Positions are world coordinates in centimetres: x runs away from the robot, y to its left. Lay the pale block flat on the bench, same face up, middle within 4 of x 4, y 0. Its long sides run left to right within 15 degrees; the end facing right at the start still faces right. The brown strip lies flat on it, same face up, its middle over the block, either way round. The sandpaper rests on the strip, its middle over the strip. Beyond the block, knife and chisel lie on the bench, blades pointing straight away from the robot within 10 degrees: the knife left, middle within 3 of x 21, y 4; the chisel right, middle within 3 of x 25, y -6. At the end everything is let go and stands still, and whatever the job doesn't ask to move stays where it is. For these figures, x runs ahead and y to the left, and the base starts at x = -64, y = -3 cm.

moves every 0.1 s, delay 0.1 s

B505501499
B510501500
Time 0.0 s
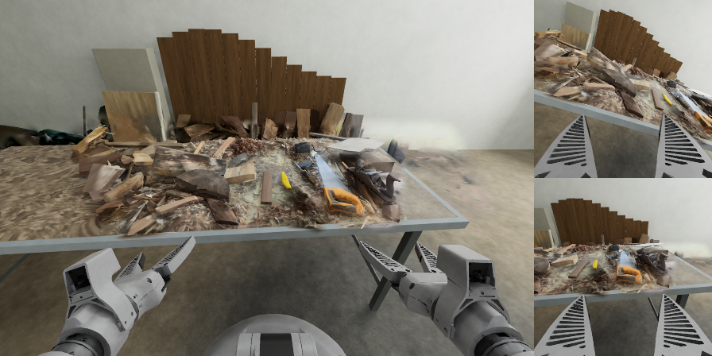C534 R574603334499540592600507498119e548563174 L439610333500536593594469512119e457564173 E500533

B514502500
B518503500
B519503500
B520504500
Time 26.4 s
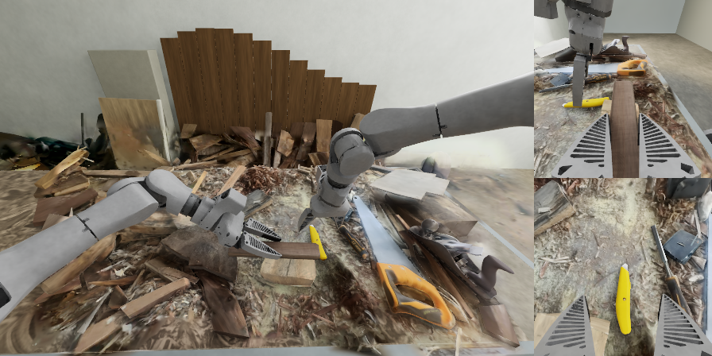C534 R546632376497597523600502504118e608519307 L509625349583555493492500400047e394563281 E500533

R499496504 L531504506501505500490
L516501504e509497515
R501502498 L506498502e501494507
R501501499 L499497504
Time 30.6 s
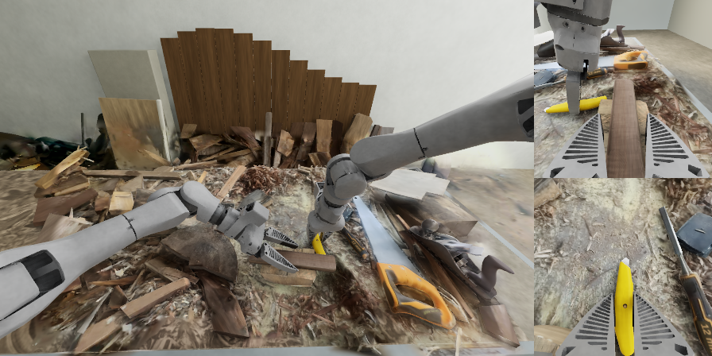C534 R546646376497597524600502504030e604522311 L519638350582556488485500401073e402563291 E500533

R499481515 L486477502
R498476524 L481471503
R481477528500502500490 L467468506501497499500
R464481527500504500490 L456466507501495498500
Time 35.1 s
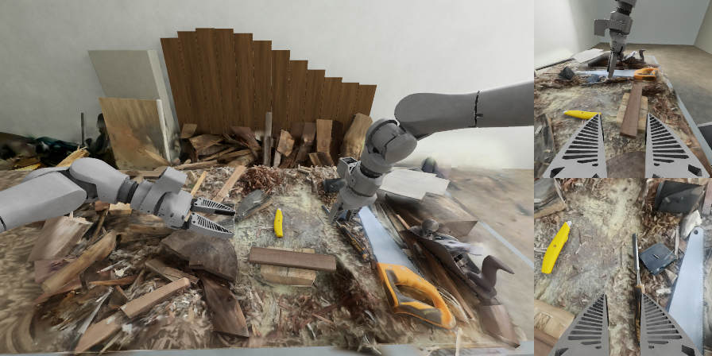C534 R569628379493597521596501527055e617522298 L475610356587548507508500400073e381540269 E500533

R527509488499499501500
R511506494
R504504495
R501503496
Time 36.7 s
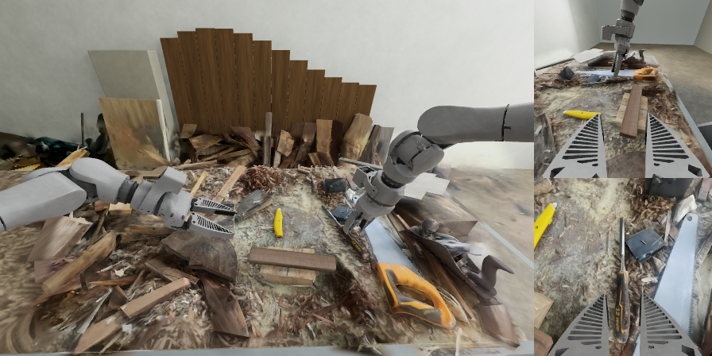C534 R575636378492597521596502528055e621526294 L475610356587548507508500400073e381540269 E500533

R497522505
R497519504
R497513504
R498509502
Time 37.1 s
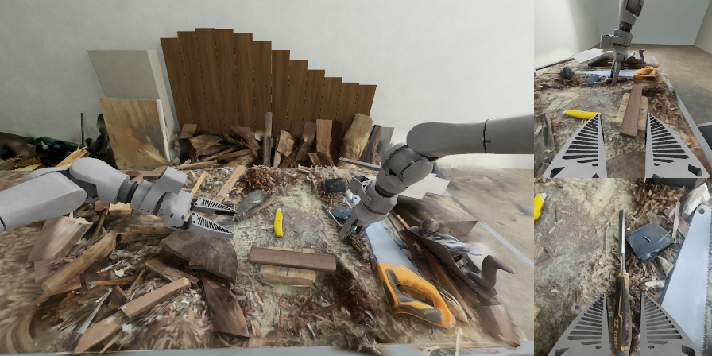C534 R575644380492598520596502528055e619529296 L475610356587548507508500400073e381540269 E500533

R499504502
R499501502
R499499502
R498499501
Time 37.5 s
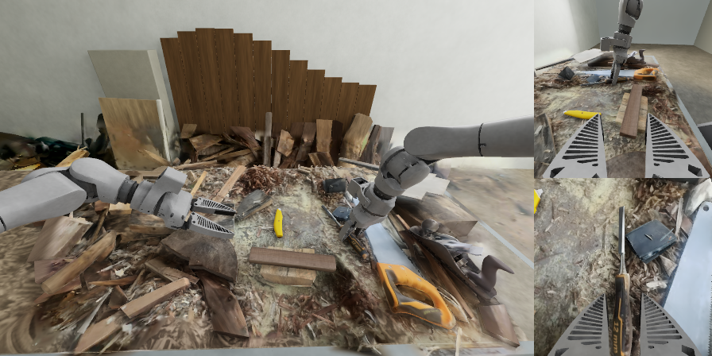C534 R574645380491598520596503528055e618530297 L475610356587548507508500400073e381540269 E500533

R498499501
R499499501
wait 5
R500500501500500499460
R500500501500500499460
R499500500500500500464
R501500500500500500474
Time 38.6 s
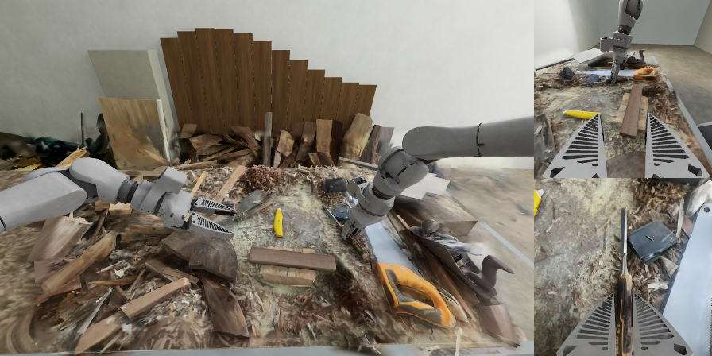C534 R574645380492598520596502529026e618530297 L475610356587548507508500400073e381540269 E500533

R501500500500500500474
R500500500500500500474
R500493500
R500486500
R494476504
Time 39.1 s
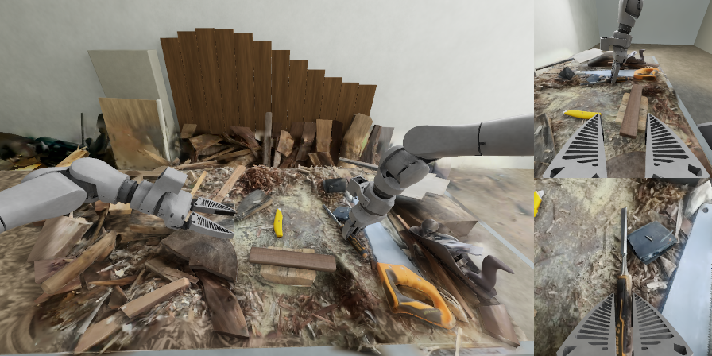C534 R575643380492598520596502528026e618529298 L475610356587548507508500400073e381540269 E500533

R487469508500501500490
R468476519501508500490
R455488526501514500490
R448498528501515500490e464512532
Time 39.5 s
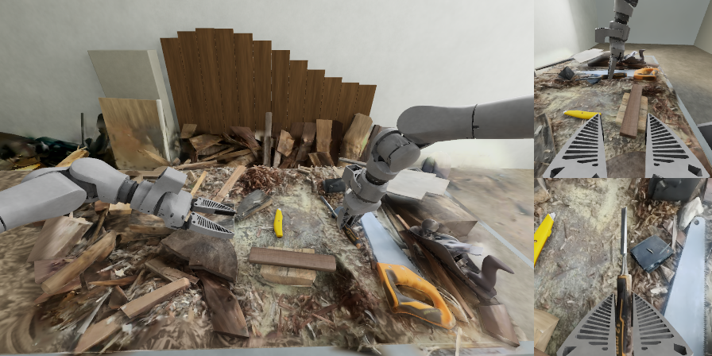C534 R567635384494598520598502519026e614526302 L475610356587548507508500400073e381540269 E500533

R448503526501515499490e460515531
R453509519500514499490
R456507519500512500490
R464510516500509500490
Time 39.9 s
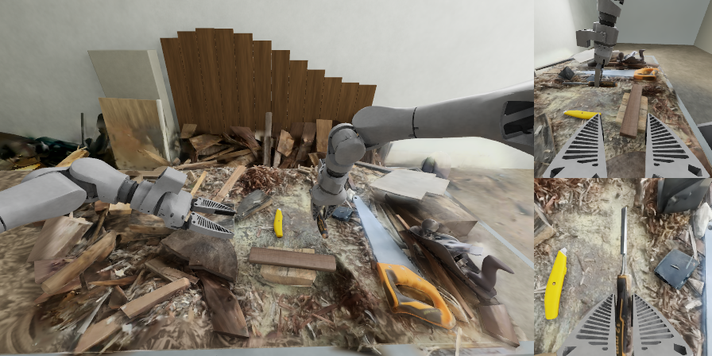C534 R547636394499598522600502495026e598531313 L475610356587548507508500400073e381540269 E500533

R471516512500505500490
R481519506
R489520502e487504504
R495515500e492499503
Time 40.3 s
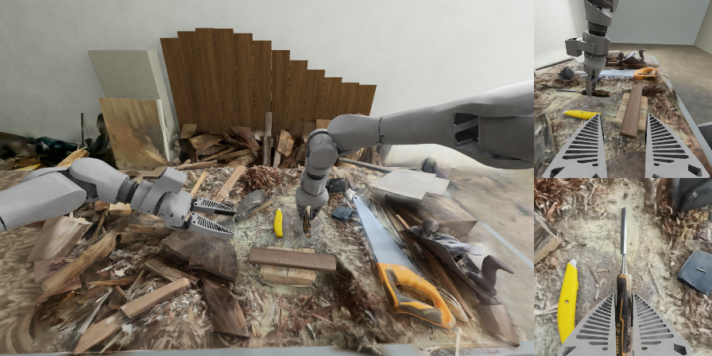C534 R540644397501598522600502490026e589535317 L475610356587548507508500400073e381540269 E500533

R497507502
R496501503
R498501500
R499501499
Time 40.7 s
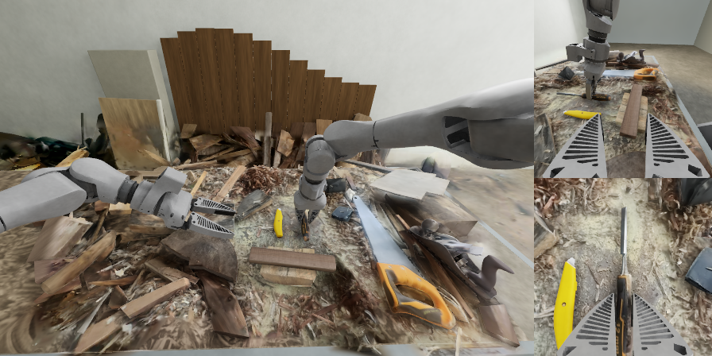C534 R539645398500597522600502490026e587535318 L475610356587548507508500400073e381540269 E500533

hold
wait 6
R500500500500500500540
R500500500500500500540
R500500500500500500540
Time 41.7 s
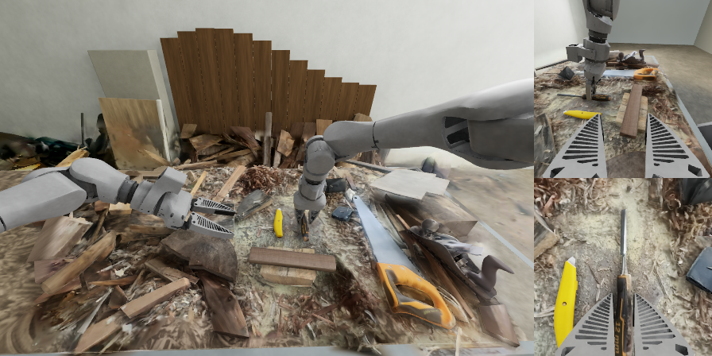C534 R539645398500598522600502491057e587535318 L475610356587548507508500400073e381540269 E500533

R500500500500500500525
R500500500500500500516
R500500500500500500507
hold
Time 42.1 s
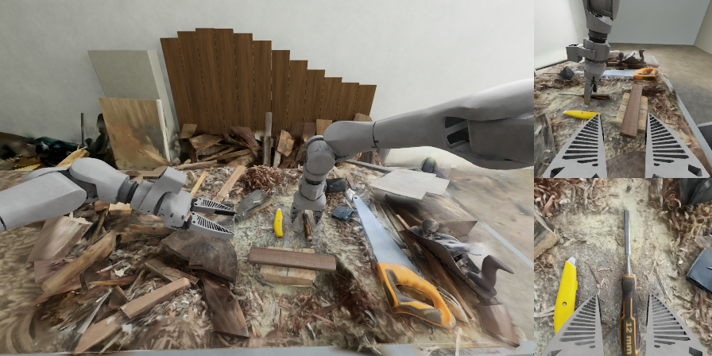C534 R539645398500598522600502491080e587535318 L475610356587548507508500400073e381540269 E500533

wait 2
R500494499
R500488499
R504476499
R506468499
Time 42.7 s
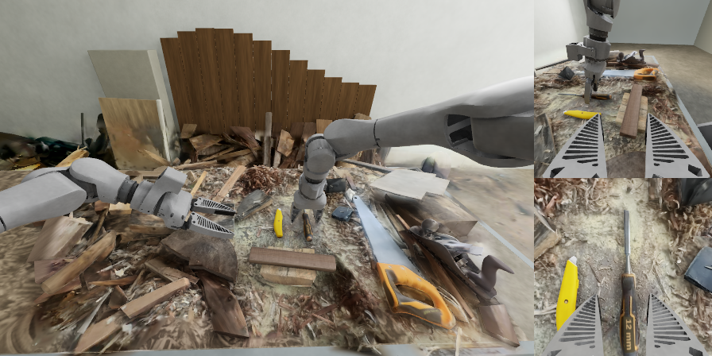C534 R539643397500598522600502491081e589534318 L475610356587548507508500400073e381540269 E500533

R516469503502493501500
R525474506503486502500
R534483506503481502500
R537489507504477502500
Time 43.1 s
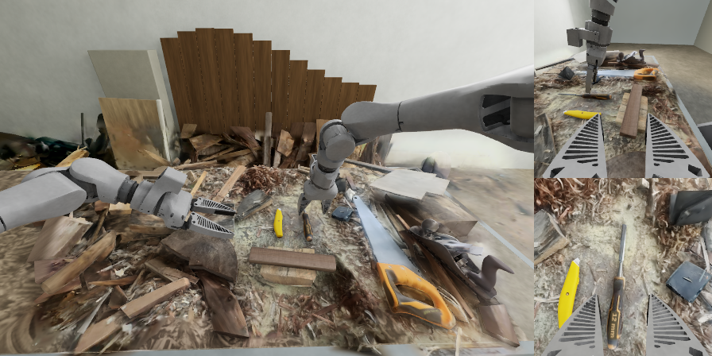C534 R547633399494597525599504510081e598527314 L475610356587548507508500400073e381540269 E500533

R536492505504477501500
R535493504503479501500
R532494504503480502500
R532494505503481502500
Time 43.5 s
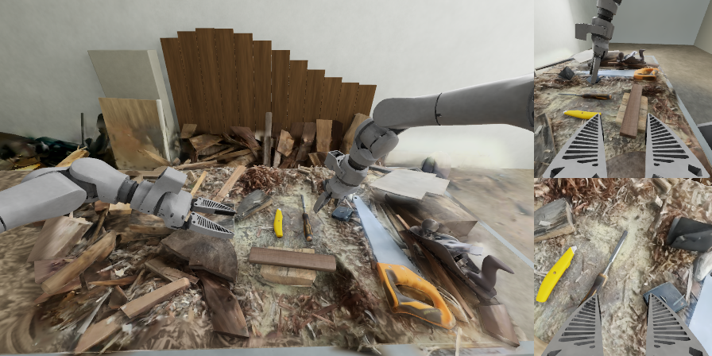C534 R560631402483595526590504543081e607525308 L475610356587548507508500400073e381540269 E500533

R532493507503481502500
R532491510504480503500
R531491510504480503500
R530492510505480502500
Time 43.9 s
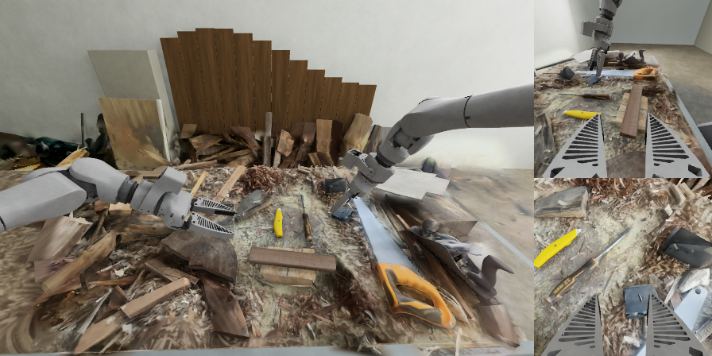C534 R572630404473593523573505568081e612525304 L475610356587548507508500400073e381540269 E500533

R523498511504488501500e502514497
R518506510502495501500e498517501
R509508503
R503503501
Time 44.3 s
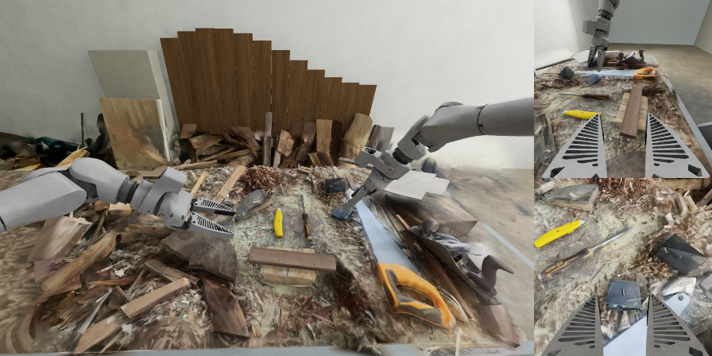C534 R580630408469592523564503577081e612528303 L475610356587548507508500400073e381540269 E500533

hold
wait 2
R497507502500501500500
R494514503500502500500
R491518505
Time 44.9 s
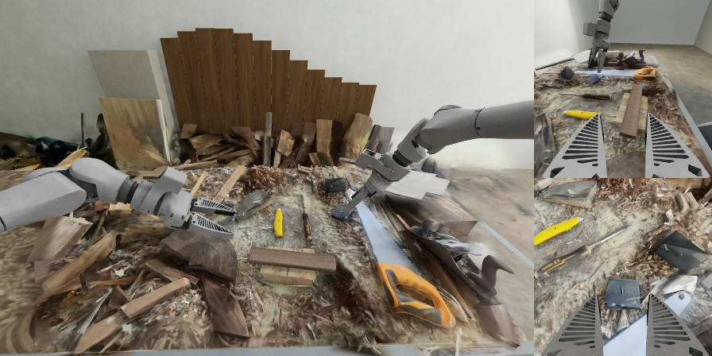C534 R579632408469592523564503576081e612530304 L475610356587548507508500400073e381540269 E500533

R490518506500502500500
R491517506
R492515505
R493512506
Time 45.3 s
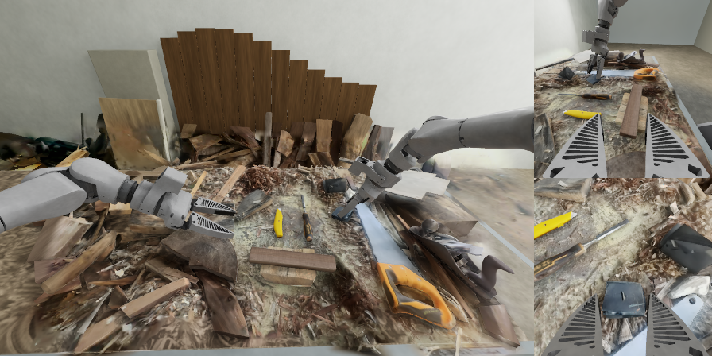C534 R577640410470593523566503575081e608534306 L475610356587548507508500400073e381540269 E500533

R493509505
R494506504
R496504504
R497501504
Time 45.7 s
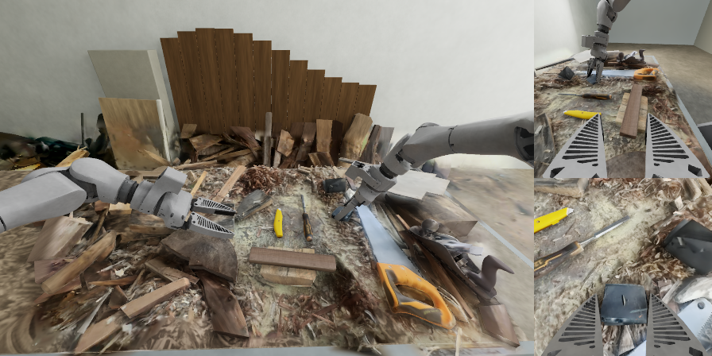C534 R575644411470593523566503575081e606537307 L475610356587548507508500400073e381540269 E500533

R497499503
R497497503
R497497502
R497497502
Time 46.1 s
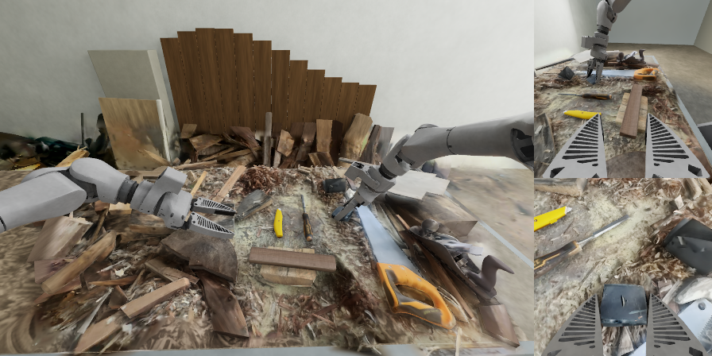C534 R575644411470593523566503575081e606538308 L475610356587548507508500400073e381540269 E500533

R498498502
R500498502
hold
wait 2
R500500500500500500460
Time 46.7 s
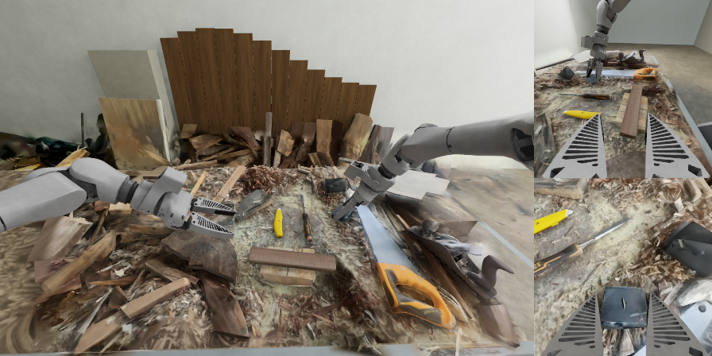C534 R574644411470592523566503575081e606537308 L475610356587548507508500400073e381540269 E500533

R500500500500500500460
R500500500500500500460
R500500500500500500460
R500500500500500500460
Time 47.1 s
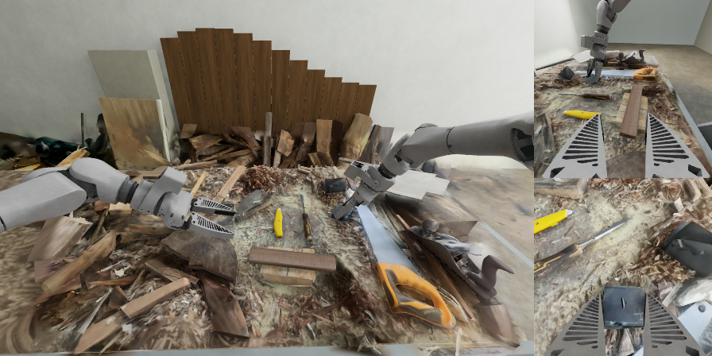C534 R574644411470592523566503575069e606537308 L475610356587548507508500400073e381540269 E500533

R500493500
R500486500
R500475500
R501468498
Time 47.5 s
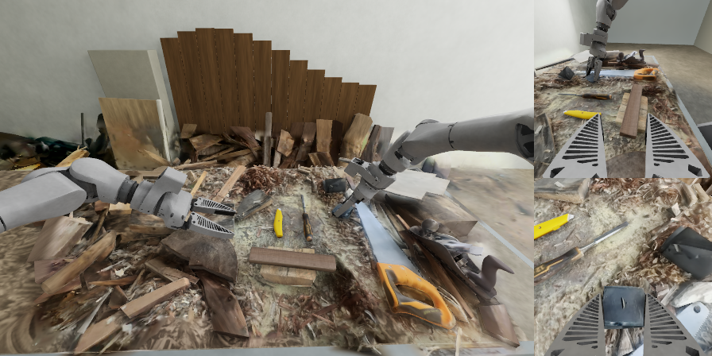C534 R574638412469592524566503575069e607534307 L475610356587548507508500400073e381540269 E500533

R496459493
R492454487
R477466473500502500490
R465482460500504500490e524491477
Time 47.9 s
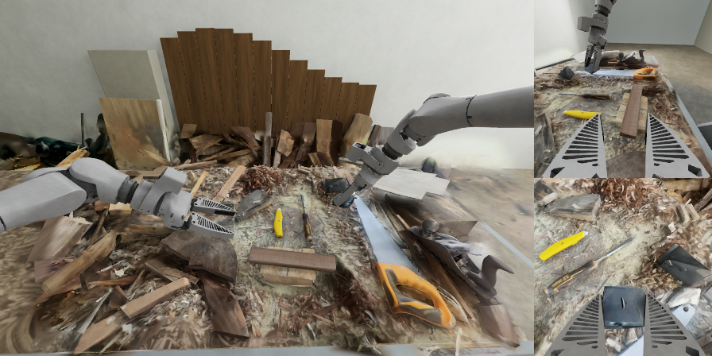C534 R568623407470592524567503574069e612526304 L475610356587548507508500400073e381540269 E500533

R458493451500504500490e521502478
R460502447499504500490
R459505446498503500490
R457502450499503500490
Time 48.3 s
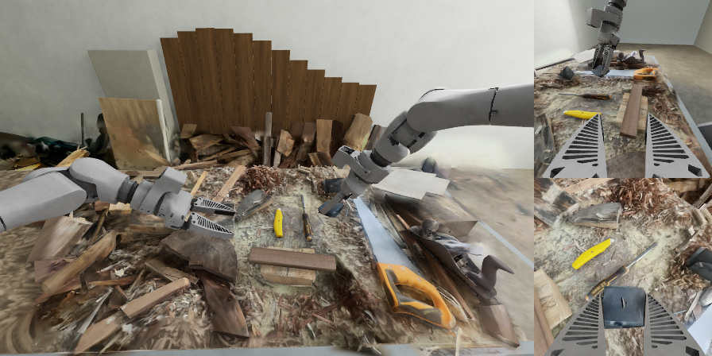C534 R550621388471592526572503570069e618524297 L475610356587548507508500400073e381540269 E500533

R458502451499503500490
R458503451499502500490e502512498
R461502457500502500490e499513501
R465508455499502499490
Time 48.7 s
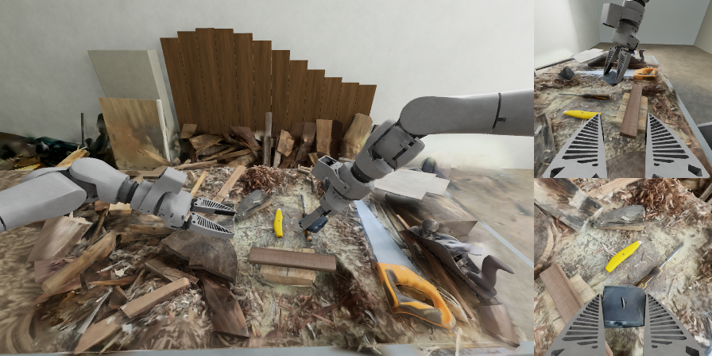C534 R534620370472592528575503566069e619526296 L475610356587548507508500400073e381540269 E500533

R467504462
R468503467500501500490
R475510472
R480516476
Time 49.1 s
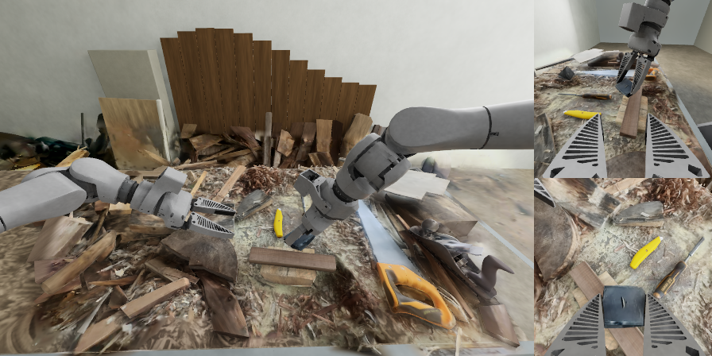C534 R522621358474592529577502564069e617529298 L475610356587548507508500400073e381540269 E500533

R488520483
R494522489
R499518495
R500513496
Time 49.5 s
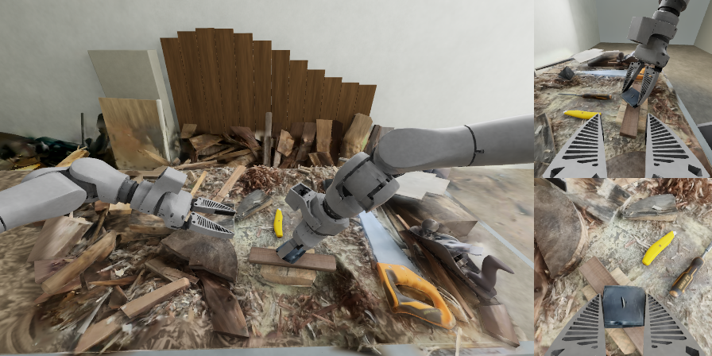C534 R518627354473592529577502564069e616532300 L475610356587548507508500400073e381540269 E500533

R501508497
R501505497
R500503498
R500503498
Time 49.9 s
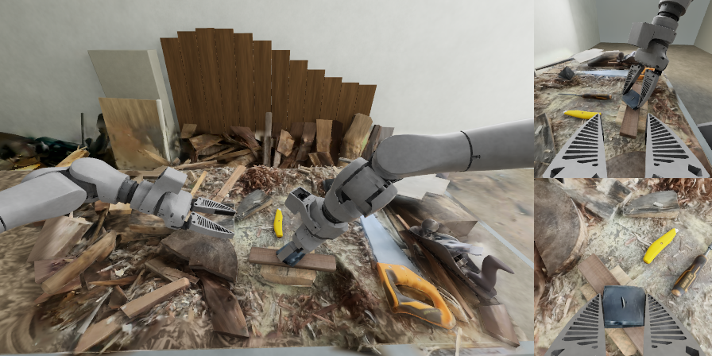C534 R518629354473592529577502564069e616533300 L475610356587548507508500400073e382540269 E500533

R500503498
R500502498
hold
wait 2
R500500500500501500528
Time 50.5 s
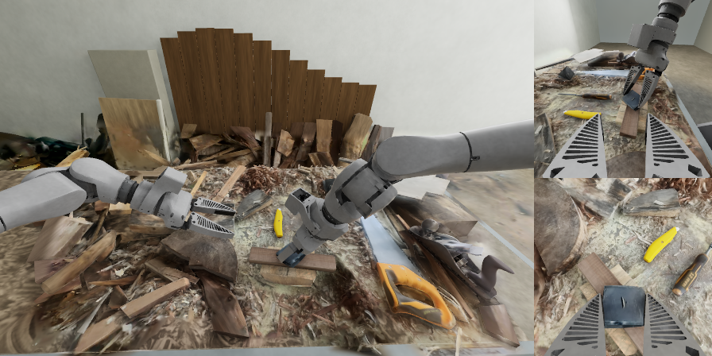C534 R519630353474592528577502564069e616533300 L475610356587548507508500400073e381540269 E500533

R500500500500501501528
R500500499499500500525
R501500499499500500506
hold
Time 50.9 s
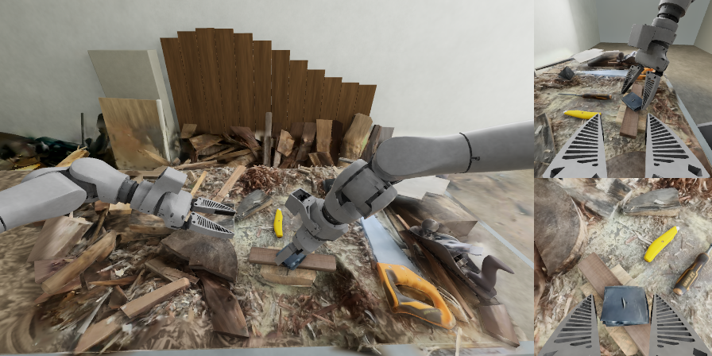C534 R518630353473592528577503564095e616533300 L475610356587548507508500400073e381540269 E500533

hold
hold
R500494500
R501489499
R503481498
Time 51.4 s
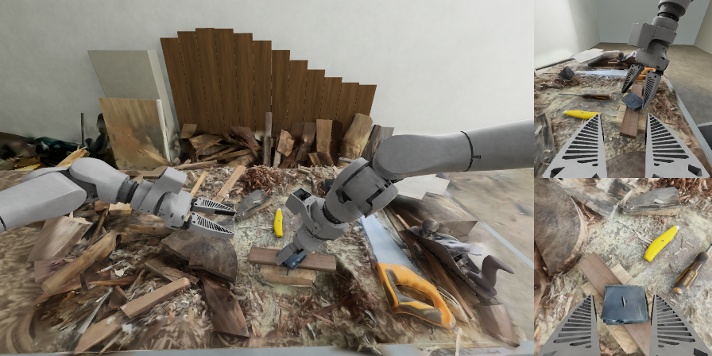C534 R519629353473592527577504563095e616532299 L475610356587548507508500400073e381540269 E500533

R505474499
R512467500502501500500
R518462502503503501500
R526464505505506503500
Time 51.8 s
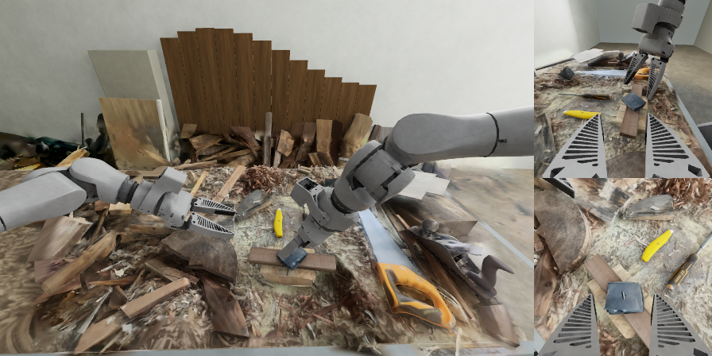C534 R523617350473592528578504562095e621528294 L475610356587548507508500400073e382540269 E500533

R532468507506508504500
R530475506505508503500
R524480506504507502500
R513489505502504501500
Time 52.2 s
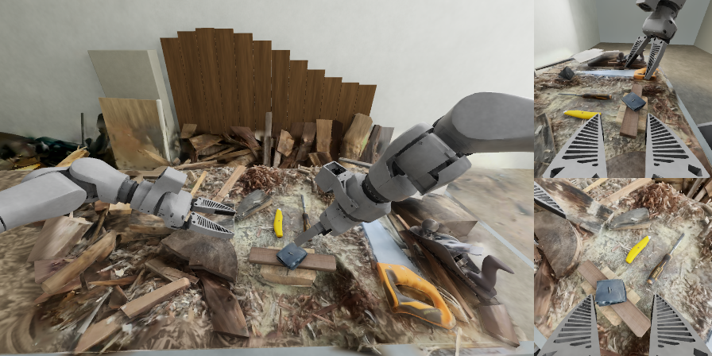C534 R534607351472589536584504555095e628527282 L475610356587548507508500400073e382540269 E500533

R505495503
R501498502
R501498502
R501498502
R501498502
hold
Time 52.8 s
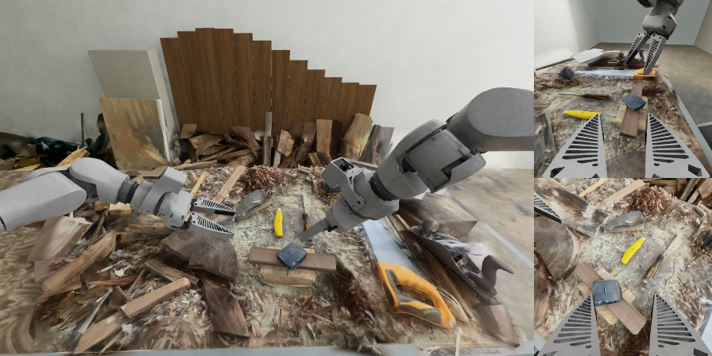C534 R535606352472589537584504554095e629527280 L475610356587548507508500400073e382540269 E500533

hold
hold
hold
hold
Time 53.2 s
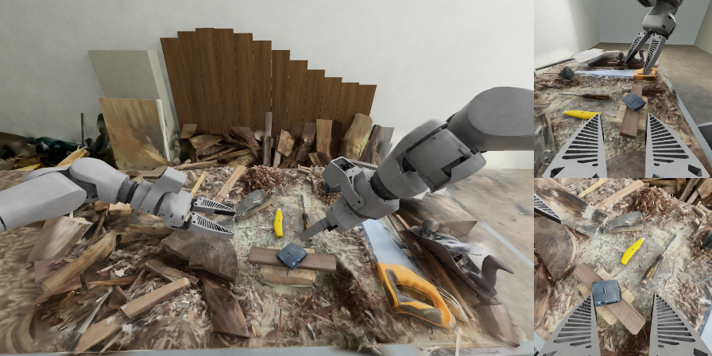C534 R535606352472589537584504554095e629527280 L475610356587548507508500400073e382540269 E500533

hold
hold
hold
hold
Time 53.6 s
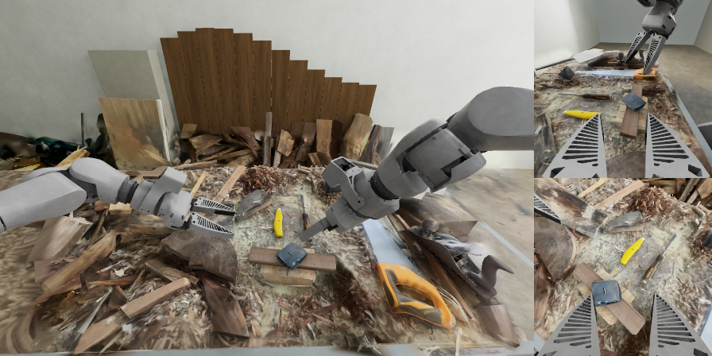C534 R535606352472589537584504554095e629527280 L475610356587548507508500400073e382540269 E500533

hold
hold
hold
hold
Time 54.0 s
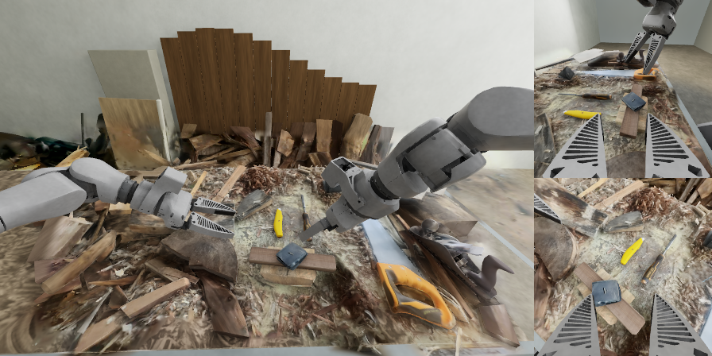C534 R535606352472589537584504554095e629527280 L475610356587548507508500400073e382540269 E500533

done
